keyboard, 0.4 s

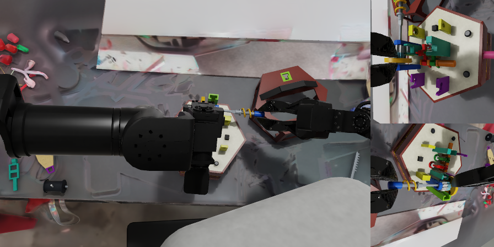R 189 729 263, -61 72 34, 10 -35 93, 14. L 41 709 268, 5 87 49, -99 0 10, 9. Camera 914, 0 95 31, 100 0 0

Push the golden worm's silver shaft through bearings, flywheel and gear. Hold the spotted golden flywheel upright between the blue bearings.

R> a5 w1 x14 L> x9
